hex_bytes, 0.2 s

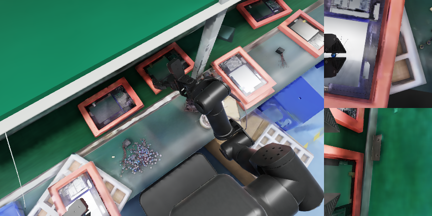R -10 787 453, -56 58 59, 73 0 68, 108. L -327 852 -196, 4 100 4, 69 0 -72, 8. Camera 924, 0 95 32, 100 0 0

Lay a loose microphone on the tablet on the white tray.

8008008008008008000008017FE80480580380AC9F
